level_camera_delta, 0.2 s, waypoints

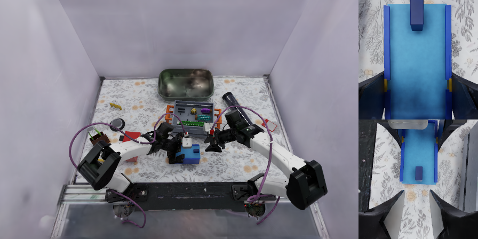R 116 835 382, -84 54 -2, -3 0 100, 40. L 1 927 383, 76 65 1, 1 0 -100, 82. Camera 975, -1 84 54, 100 1 0

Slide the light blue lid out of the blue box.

R477529503498503499501 L500500500500500500477
